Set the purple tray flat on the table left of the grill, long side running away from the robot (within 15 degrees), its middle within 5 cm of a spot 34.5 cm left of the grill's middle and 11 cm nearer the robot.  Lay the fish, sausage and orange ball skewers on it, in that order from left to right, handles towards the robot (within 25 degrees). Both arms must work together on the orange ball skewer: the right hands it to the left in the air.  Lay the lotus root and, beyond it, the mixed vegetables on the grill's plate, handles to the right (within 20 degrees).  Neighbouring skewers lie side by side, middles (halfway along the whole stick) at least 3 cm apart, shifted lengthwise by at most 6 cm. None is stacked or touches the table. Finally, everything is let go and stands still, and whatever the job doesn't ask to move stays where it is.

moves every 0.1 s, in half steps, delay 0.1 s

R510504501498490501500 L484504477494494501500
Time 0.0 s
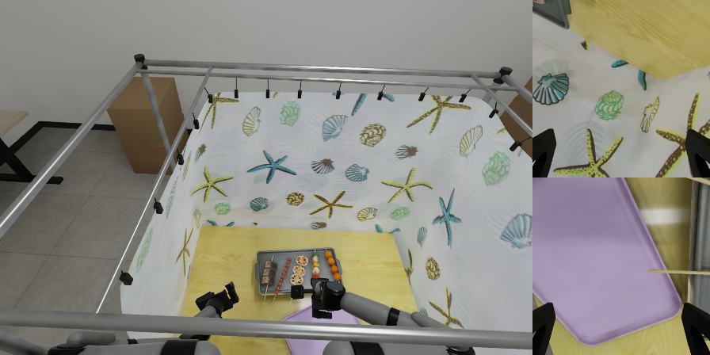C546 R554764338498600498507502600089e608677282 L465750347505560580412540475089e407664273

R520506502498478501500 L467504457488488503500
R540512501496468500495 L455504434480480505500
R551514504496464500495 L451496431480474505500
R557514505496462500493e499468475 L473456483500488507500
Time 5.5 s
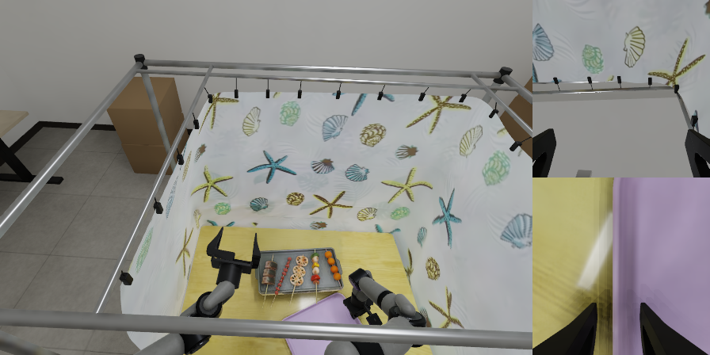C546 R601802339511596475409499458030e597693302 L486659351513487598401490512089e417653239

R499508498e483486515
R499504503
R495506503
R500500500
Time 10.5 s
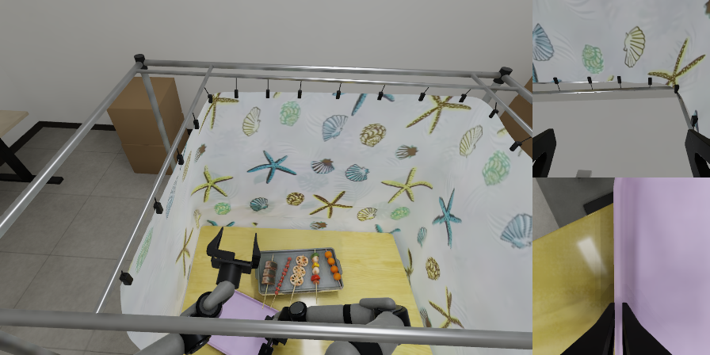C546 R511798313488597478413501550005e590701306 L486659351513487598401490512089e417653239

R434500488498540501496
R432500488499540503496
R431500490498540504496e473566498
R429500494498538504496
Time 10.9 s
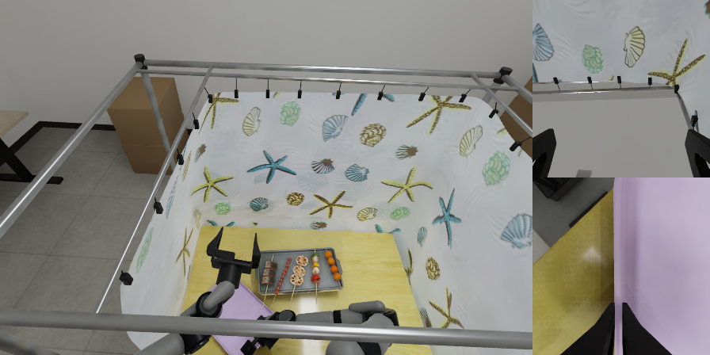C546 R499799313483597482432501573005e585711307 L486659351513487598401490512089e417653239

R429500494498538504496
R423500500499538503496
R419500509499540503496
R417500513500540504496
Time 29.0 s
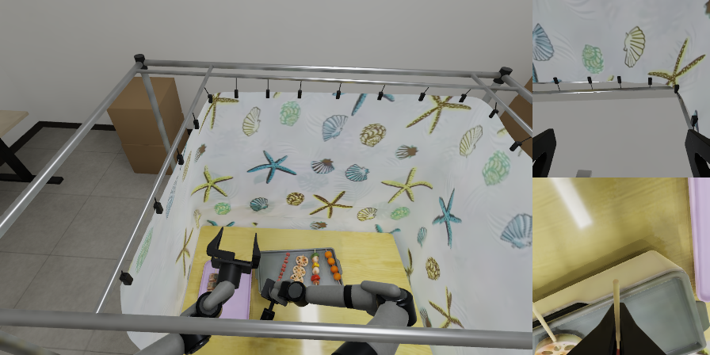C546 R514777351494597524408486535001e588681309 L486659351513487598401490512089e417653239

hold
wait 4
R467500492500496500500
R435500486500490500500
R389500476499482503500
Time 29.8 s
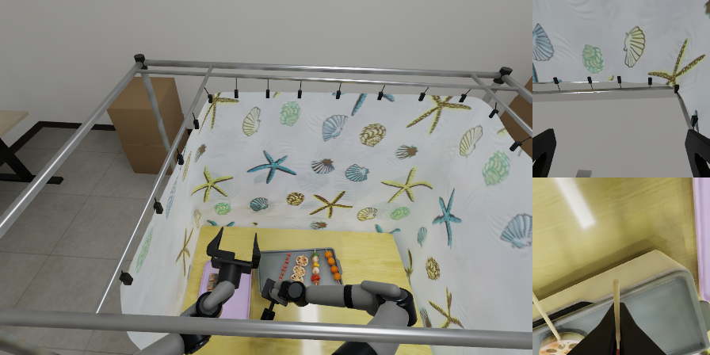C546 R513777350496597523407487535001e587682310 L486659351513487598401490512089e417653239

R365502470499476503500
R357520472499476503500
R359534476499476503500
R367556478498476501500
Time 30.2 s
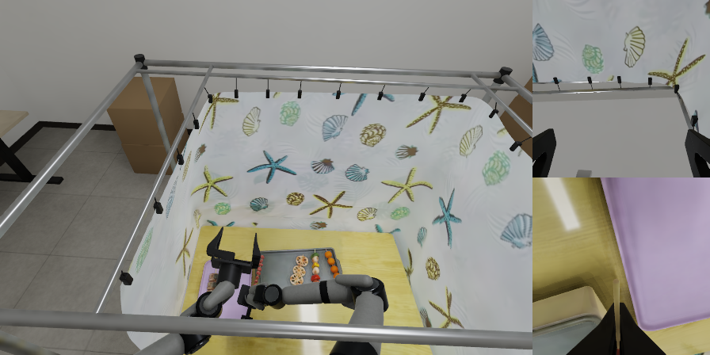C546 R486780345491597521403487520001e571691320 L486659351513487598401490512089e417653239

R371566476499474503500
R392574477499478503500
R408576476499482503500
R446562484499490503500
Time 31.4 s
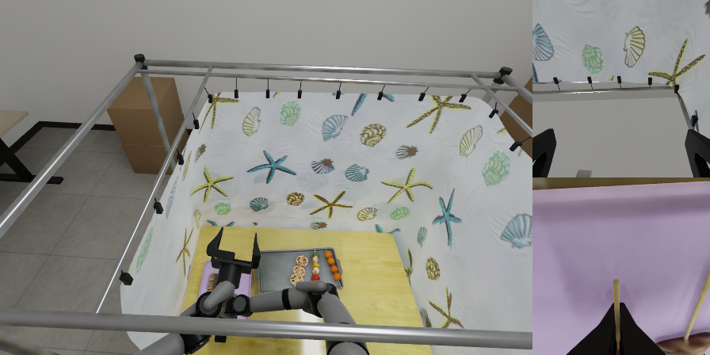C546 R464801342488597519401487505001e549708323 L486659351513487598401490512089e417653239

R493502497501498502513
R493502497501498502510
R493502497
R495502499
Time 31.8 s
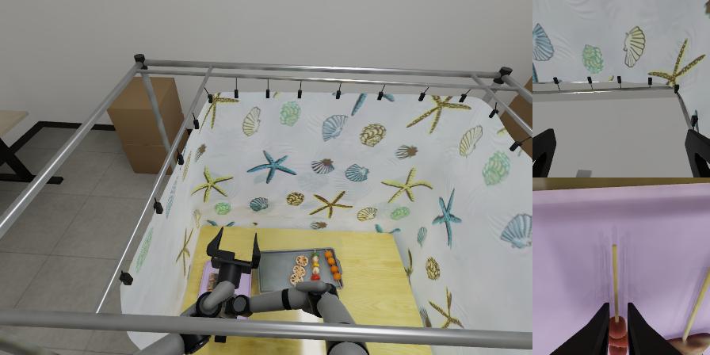C546 R463801341488597519401487504013e549709323 L486659351513487598401490512089e417653239

R496500498
hold
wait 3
R505468497 L508492498499500510500
R510438494 L517484497496502521500
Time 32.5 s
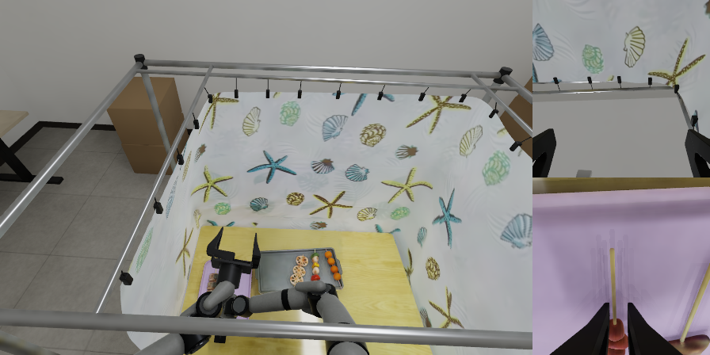C546 R463801341487597519401486503013e549707323 L486659351513487598401489512089e417653239

R536412525501498495505 L525470494495504531500
R568406566503500489505 L531466493493504535500
R594412586505498485506 L531462493494502536494
R597420579505496485500 L533466492493504539494
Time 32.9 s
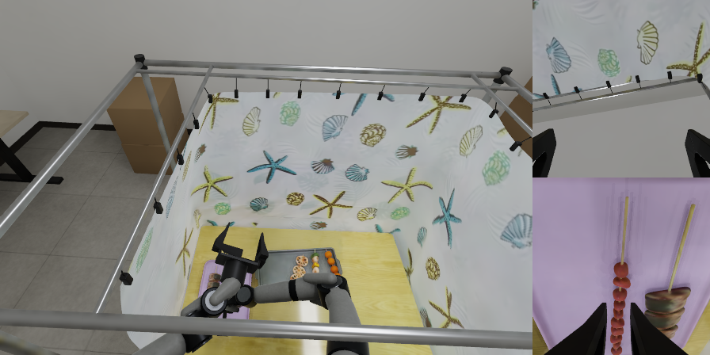C546 R468784345488597519401488500017e556697324 L491653349517494598406469515088e418650238

R611440563505496485506 L532476495492504540494
R626454557505496485500 L532480495493504539500
R640476541503496486505 L537496496487504536500
R642486538503498489500 L540502497482502532500
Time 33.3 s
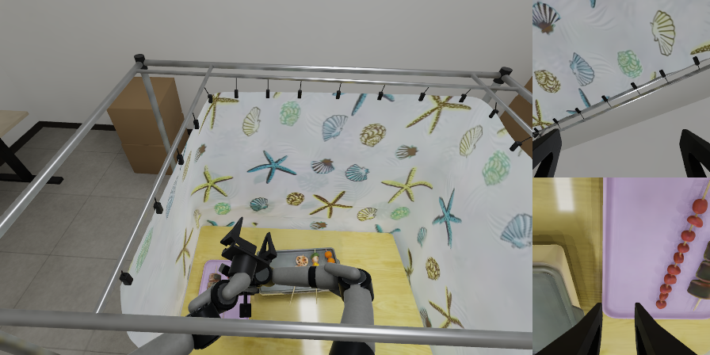C546 R489774356496598521400497495023e568683322 L498648348520505598419445519081e423643241

R643494530503496489505 L544522499474500527493
R643494530504496488500 L548542501468498524493
R640492530504496488505 L551560504465496524492
R640490530504496488500 L551568507465496524500
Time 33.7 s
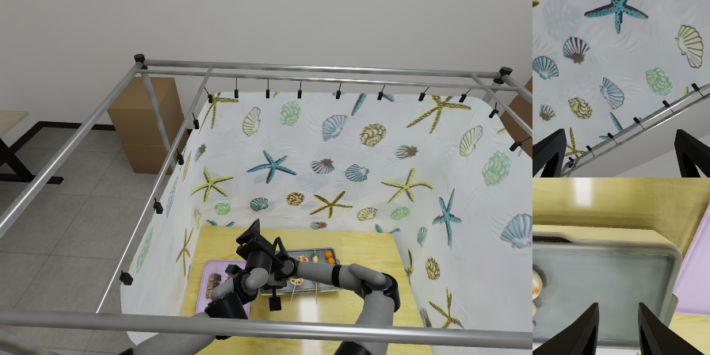C546 R515773361502597522401504490028e579675315 L506653347517525595429436530074e431633247

R641490531504496488505 L550572505465496524493
R646492533504498488500 L550570505467496522500e563462576
R644492529504498488506 L550570505467496522494e567468579
R643492528504496488500 L548574506464496522500
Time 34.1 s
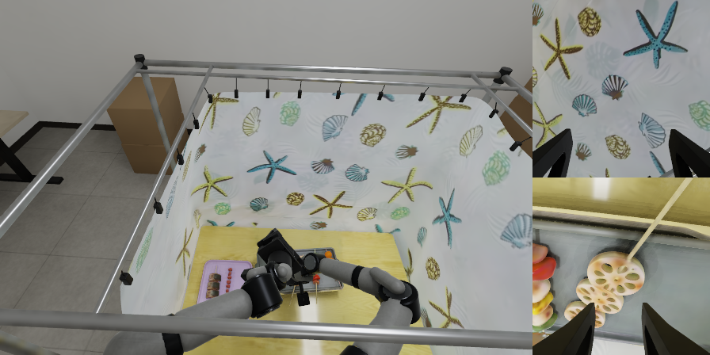C546 R541773367508597525402511485033e586669308 L516666348509549587438434543066e443624260

R641490529504496488505 L546570507464496522494
R641490529504496488500 L547570509467496522500
R620496523504498491500 L546568514467496522493
R599500520502500492500 L543570516465496524500
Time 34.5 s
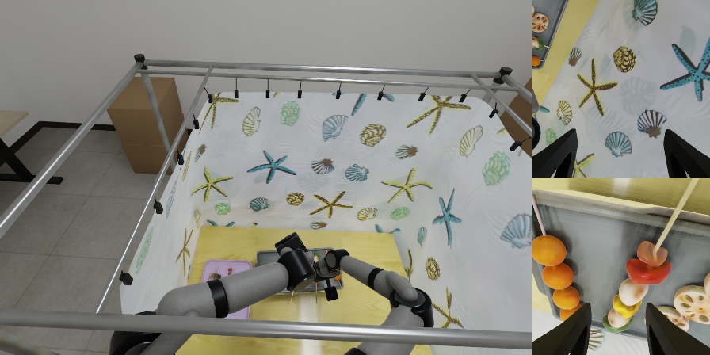C546 R568772372514595528404519481038e590668303 L524679350497568573446437556058e458621275

R563512515501498495500 L548580529465506512492
R542524512 L555592537466516502494
R520522506 L545600555466520495491
R514514508501502497500 L539598568466520490494
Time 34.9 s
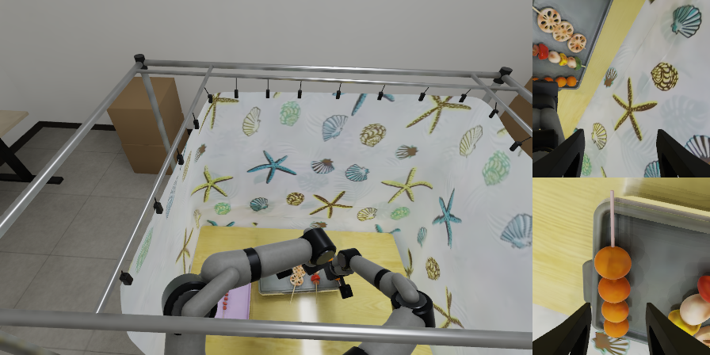C546 R582776374517594528405523481038e591669303 L535696359497583555455450574046e470630298

R501502509 L536600571465520489491
R500498507 L535600573464520491494
R501496506 L530588557470516493493
R501496506 L526576543474514492500e525580553
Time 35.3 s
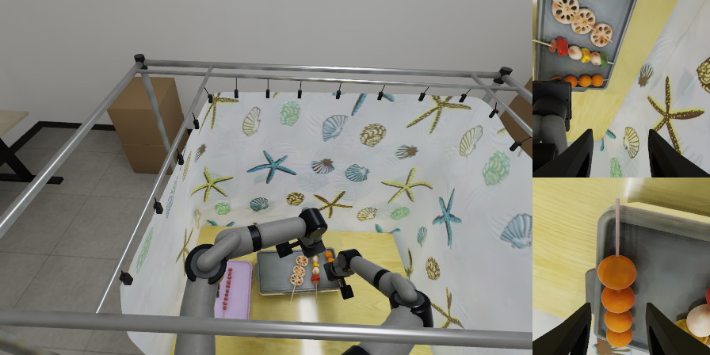C546 R581776375517594528405523481038e591670303 L541710373508592539463466587037e471646318

R501496506 L519550524481510495500e525542522
R501496506 L517530520489506497500
R502498503 L510516508495504499500
L507506503
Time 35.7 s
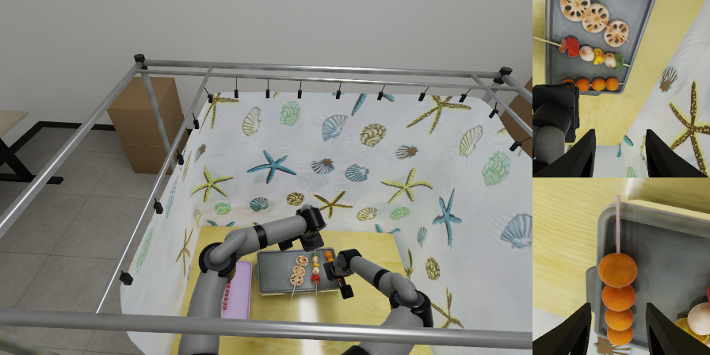C546 R581776375518594528405524481038e591670303 L545719378513595527468478592034e475656324

hold
hold
R501508506501498502500
R503518512501496502500
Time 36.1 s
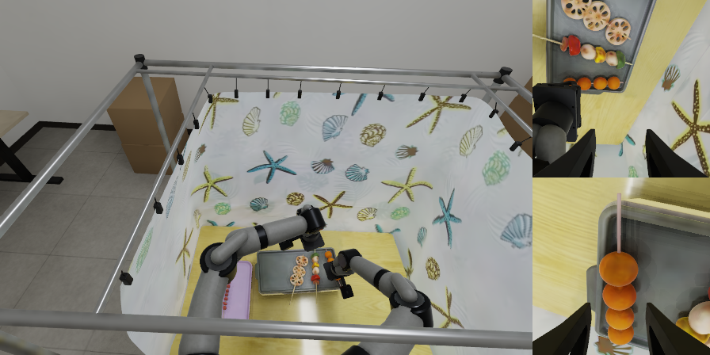C546 R582776376518594529405524481038e591671304 L545719378513595527468478592034e476656325

R504532514
R497540511498496501500
R495538508
R497532507
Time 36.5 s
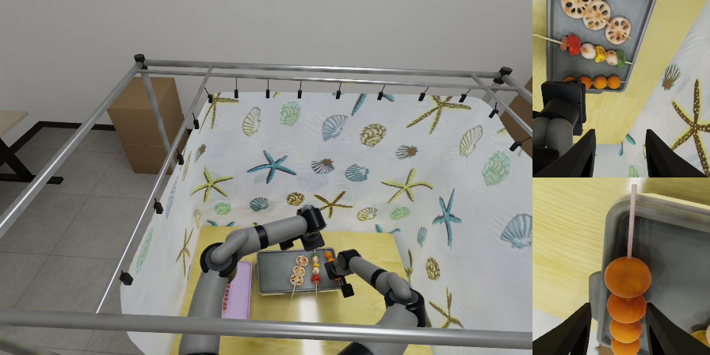C546 R583782378518594530405525479038e590675306 L545719378513595527468478592034e476657325

R497522507
R496516505
R494510501499498503481
R496506500499498503481
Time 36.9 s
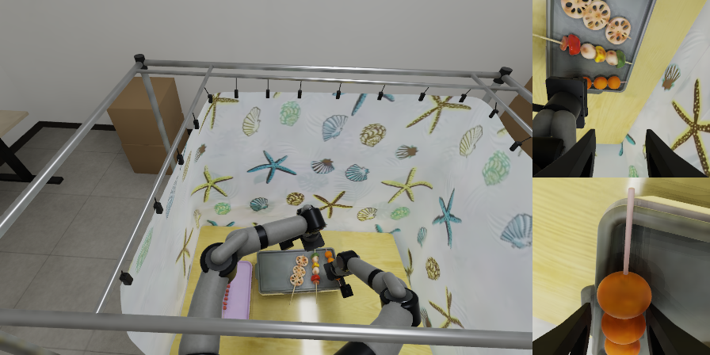C546 R584785379518594530405524479030e589677308 L545719378513595527468478592034e476657325

R497502499500500500489
R497502499500500500491
R497502499500500500491
R497502499500500500491
R497492499
R497484499
R499470498
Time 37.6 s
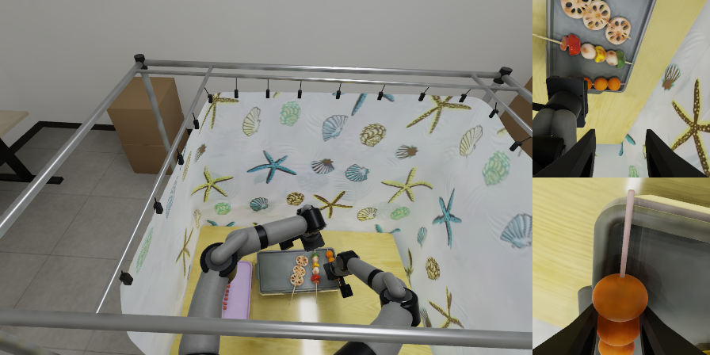C546 R583785380517594530405524479029e589677308 L545719378513595527468478592034e476657325

R500456500
R505454501
R511460498
R510474497
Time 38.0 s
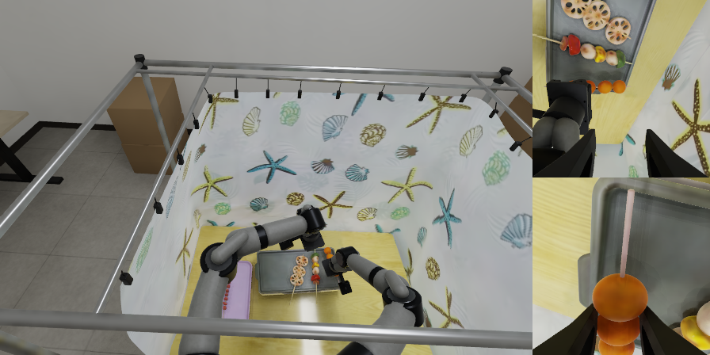C546 R581778381516594531405523478029e589673307 L545719378513595527468478592034e476657325

R507482496
R507490496
R506494494
R506496494
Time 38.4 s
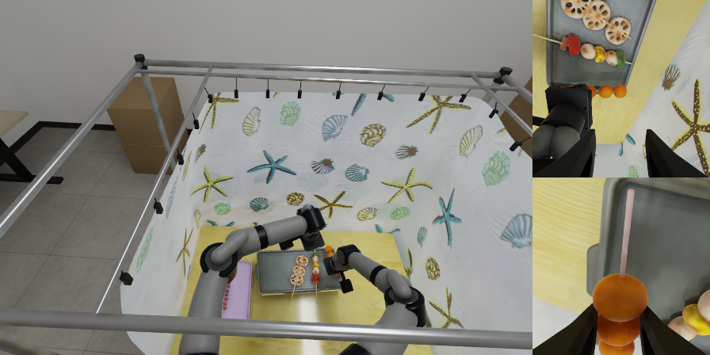C546 R581776381516594531405523478029e589672306 L545719378513595527468478592034e476657325

R504496495
R505496497
R505496497
R505498497
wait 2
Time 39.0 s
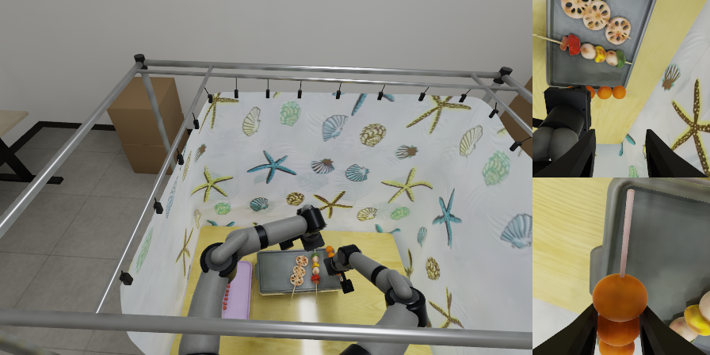C546 R582775380517594530405524479029e590671306 L545719378513595527468478592034e476657325

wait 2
R496494500499504510490 L506508499500490500500
R490490503498506520490 L512518500497480499500
R485482507499512533490 L518530496494470501500
R482480509499516540490 L522534498495464503500
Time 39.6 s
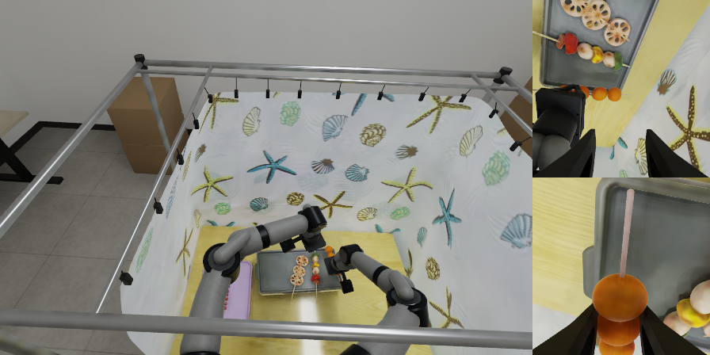C546 R580774380509595529403515481029e590671305 L546722379511595528459479589034e479658325

R484482505497516542490 L526538493495462503500e565492477
R486486504496516540490 L528536492496462500500e569492472
R492492502498510524490e508508498 L521514499500478500500e538500486
R492492502498510524490 L521512499500478500500
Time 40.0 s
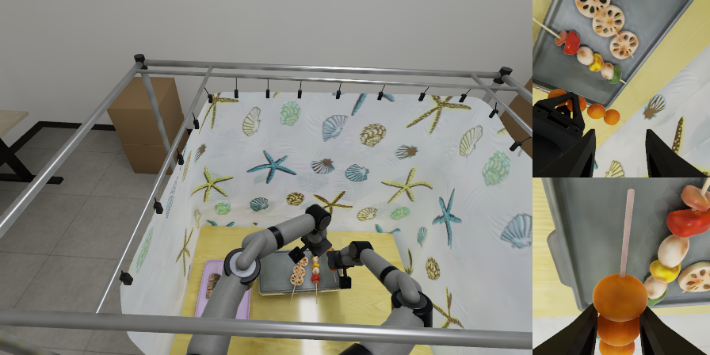C546 R576769382487595528401489491029e592672304 L550730379503597526438482576034e490658322

R491496501498506520490e506508499 L512512500498484501500e520510497
R489490505499510526490 L512526497497476502500
R494494501499506517490e506508499 L514512496498484501500e520512497
R492490502498510524490 L512518493497478502500
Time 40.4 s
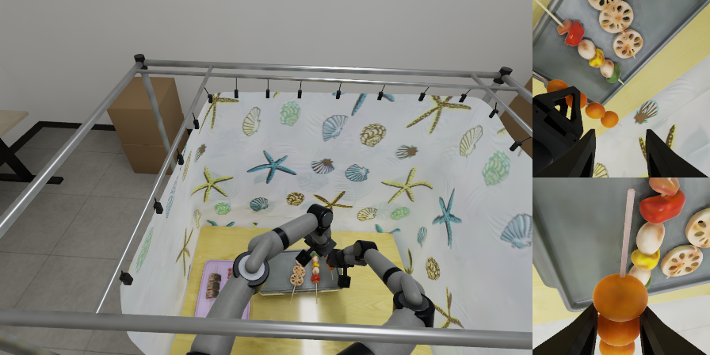C546 R573767382473592528404473496029e594673303 L553733379498597525426481565034e495661321

R495494503500508519490e506510499 L508512490498484501500e509508499
R493490504499510526490 L506520491498476501500
R486486504497512534490 L502522485487474494500
R483480506497516542490 L493524481479472489500
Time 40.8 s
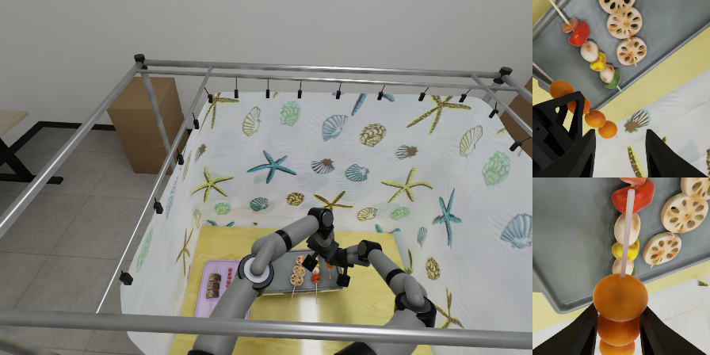C546 R571763383459586530410456502029e595675302 L554737377496598521417485553034e495662321

R483482506497516542490 L483520475475474485500
R483484506497516542490e522538489 L468516475475474485500
R482484504497516542490e525544487 L471510475477478486500
R482492497494516541490 L472506482482482490500
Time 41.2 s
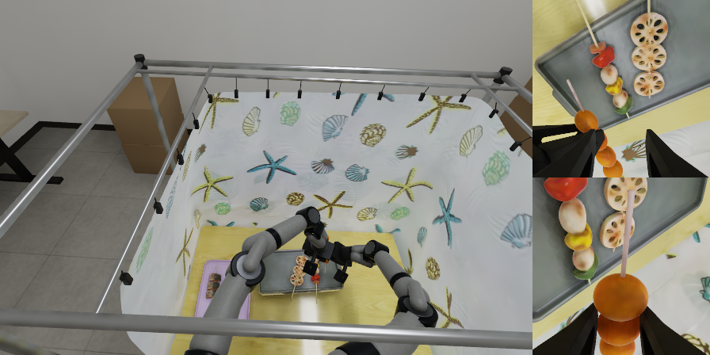C546 R567758386441573535425435511029e597679302 L552740372504600505409501541034e490663323

R479500492493514542490 L483502487489488493500
R476492498495514543490 L489502490492492495500
R477486505500516542490e518544484 L496498493495496496500
R476488503500516542490e521550480 L498496497
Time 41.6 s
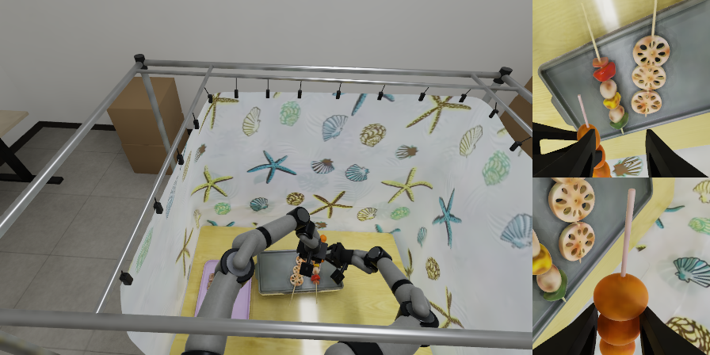C546 R562755386426555539448417519029e599685300 L548742370508600498406508533034e485662324

R476502491494516541490 L501496497
R474512488493514542490 L504496495
R470496497498514543490 L502496496
R472492501498516543490 L502496496
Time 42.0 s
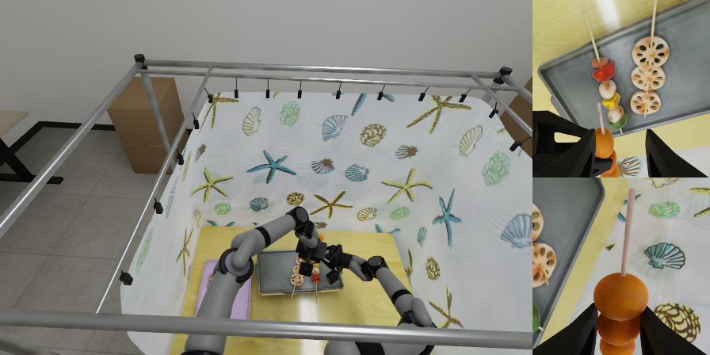C546 R557753386418534546476406525029e602694297 L548741370508600498406509532034e484662324

R478502495496514535490 L502498496
R485506495496512528490
R490500499499510522490
R494498501500508516490
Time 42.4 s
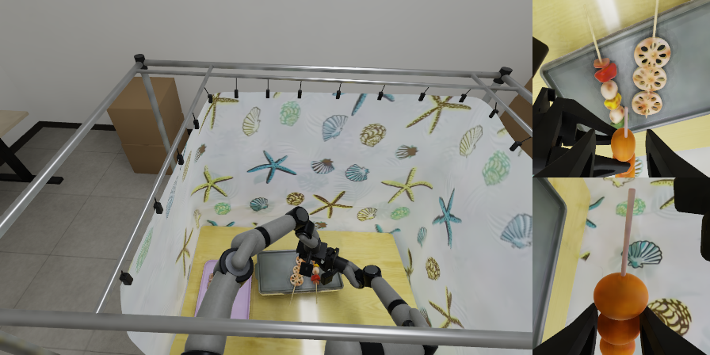C546 R552752385416514553501404528029e604703293 L548741370509600498406509532034e484662324

R498502501500506512490
R501502502500504507490e503532482
Re504526484
R498506497
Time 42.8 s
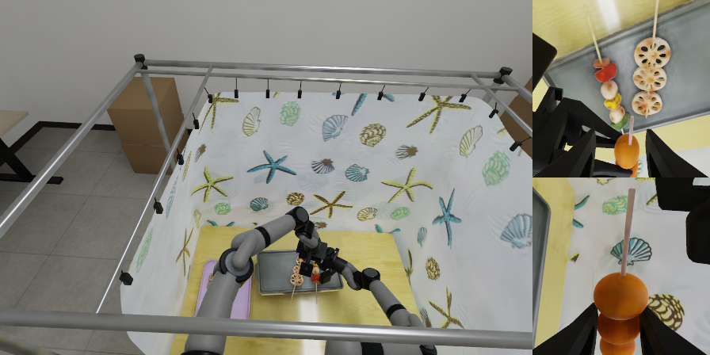C546 R552750387417509556507404526029e604707292 L548741370509600498406509532034e484662324

R499512494
R500506496
hold
hold
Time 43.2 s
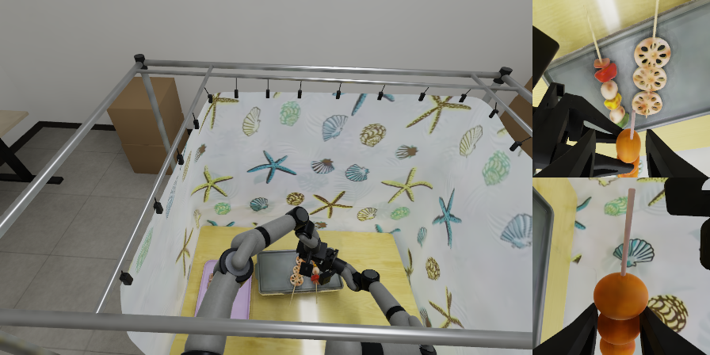C546 R551752386417510555507404528029e604708291 L548741370509600498406509532034e484662324

hold
hold
hold
L496512500500500500490
L492524502500500500490
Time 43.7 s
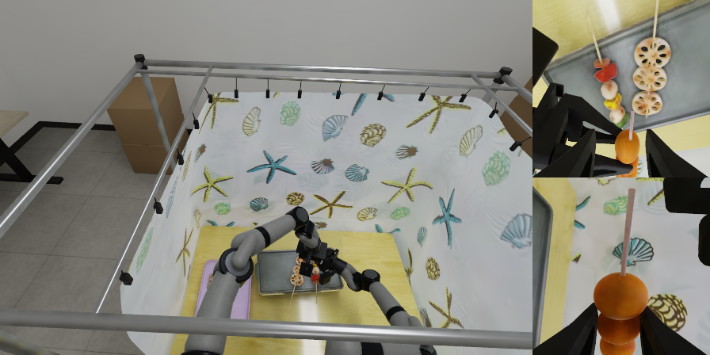C546 R552752386417510555507404528029e604708291 L548741370509600497406509532032e484662324

L489534505501500502495
L487538506
L492532502
L498526501
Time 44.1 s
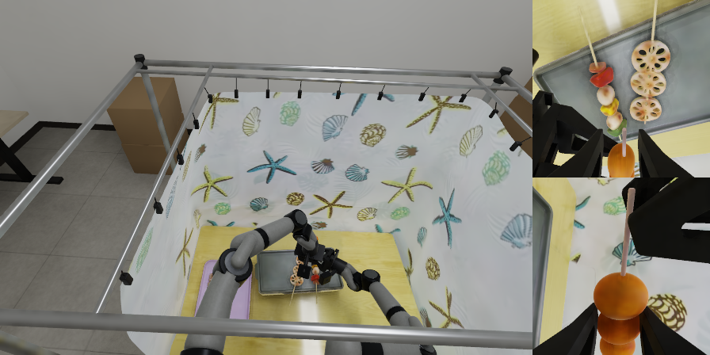C546 R552752386417510555507404528029e604708291 L547747370509600497406510532024e483664325

L498520501
L499516503
L499510503
L501506502
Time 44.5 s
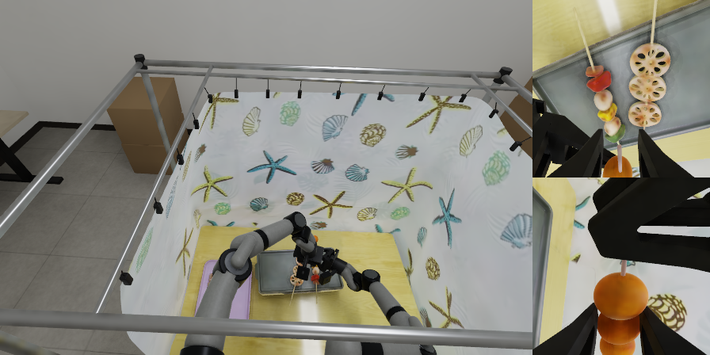C546 R552751386417510555507404528029e604708291 L547749370509600497406510533024e483666326

L498504504501500502476
L498504504501500502476
L498504504501500502489
hold
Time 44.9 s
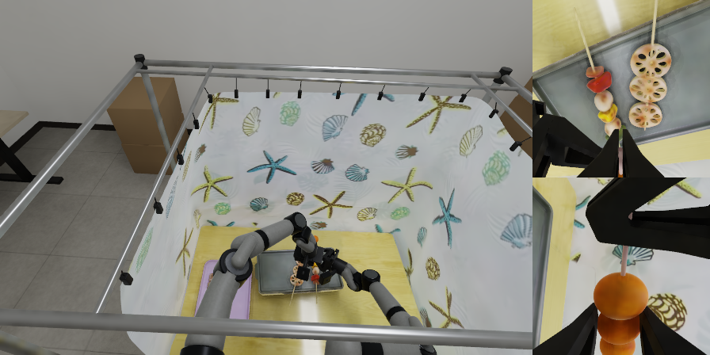C546 R552752386417510556507404528029e604708291 L547749370509600497406510532002e483666326

hold
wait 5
R497500499500500500527
R499500498500500500527
R500502500500500500520
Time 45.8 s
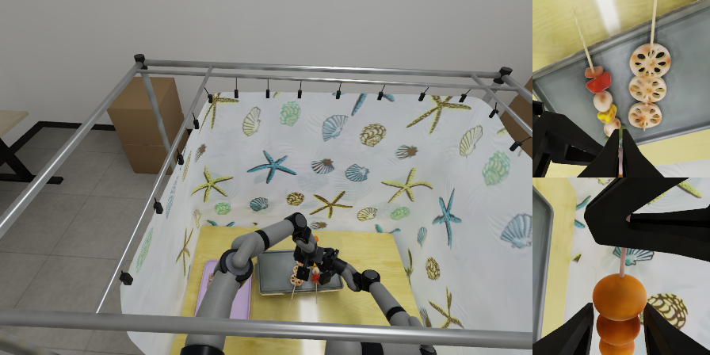C546 R551752385417510555507404528043e604708291 L547750370509600497406509533002e483666326

R503504501
hold
R503502501
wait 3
R527498483 L475510490504496507498
R554494465 L451518481509492515498
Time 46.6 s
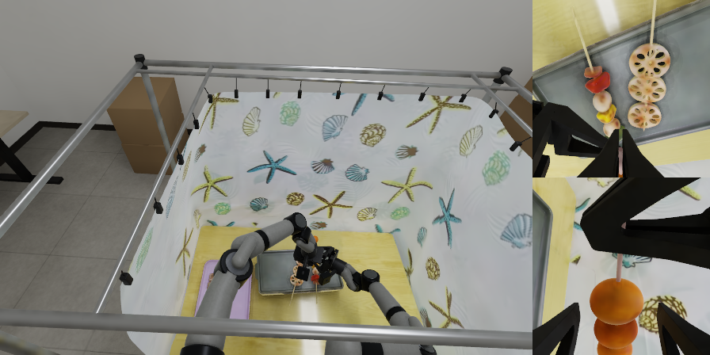C546 R552751385417509556508404528054e605706289 L546751370507600498405507532002e482664325

R551502453496498486496 L417526471515490524498
R531512451492496475500e530468454 L402526473520486530498
R509508469494496483500e520492464 L391530468520486532498
R508508486497500495500 L394528468520486532498
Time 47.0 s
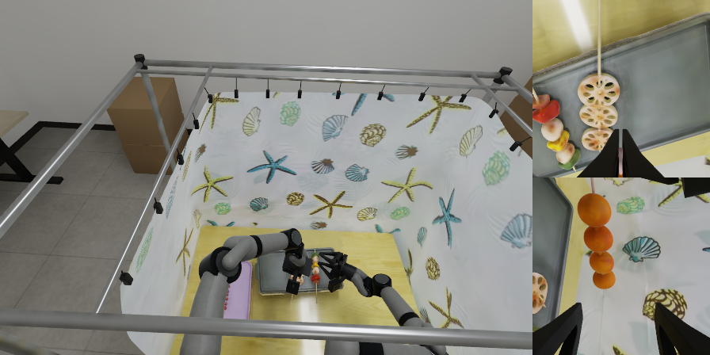C546 R559750378418518554498404529050e609702284 L530757363490599508404488525002e476658323

R501518490 L396528467520486532498
R497510495 L397530465520484532498e480480486
Re502520487 L398532464519486531498e482492494
Re502526485 L398536464519486531498
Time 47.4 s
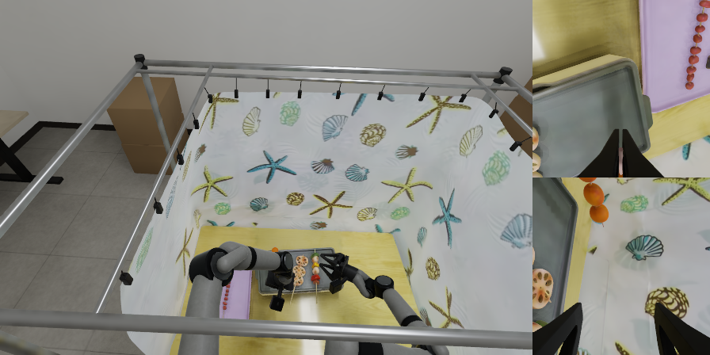C546 R560751377418520554497405530050e610703282 L509764356467592518407464512002e472652319

R499506494 L401548471518488529498
R498508492 L411560472513488525498
L423584474505490516498e472570535
R502494503e501524486 L428602474499492510498e455592541
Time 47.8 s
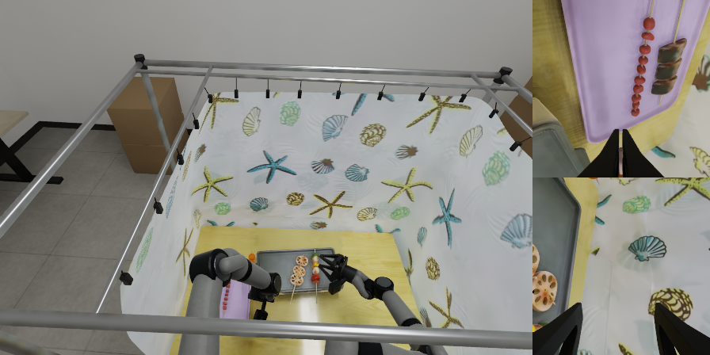C546 R559752376418520554497405531050e610705281 L489775351448582524415447499002e471656321

Re501528483 L437606477497490507498
R497506495 L449596486499492505498
R495510491 L479566496e470572516
R501496502 L500544496e466558509
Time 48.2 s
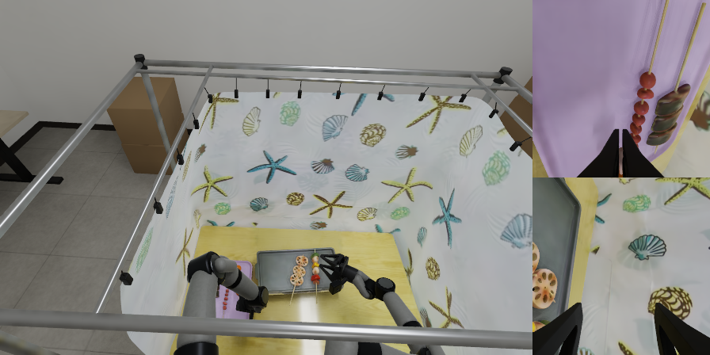C546 R560753376418520554497405532050e610708279 L477795348443579521419442496002e465673327

R500492504e498522489 L502528496
R499496503e497526488 L493520500
R489510490494496483500 L493510504
R478522479486492466500 L496506505e472522501
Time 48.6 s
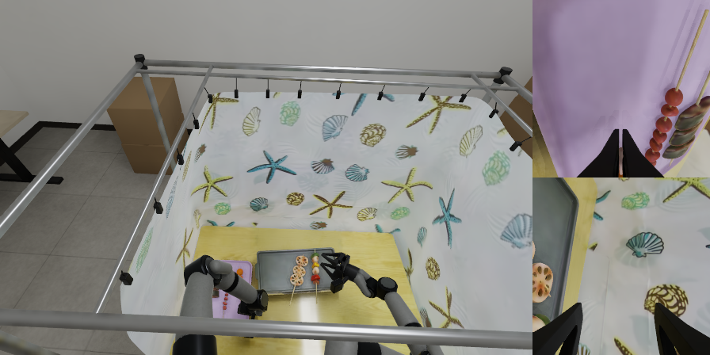C546 R560752377418522554495405531050e610709278 L479799347444580520418444496002e461680328

R479514480487492456500 L498504501e467524499
R487506489491494454500 L493504497
R479506489492494456500 L496502493498500501514
R476512487490494457500 L500500496498500501511
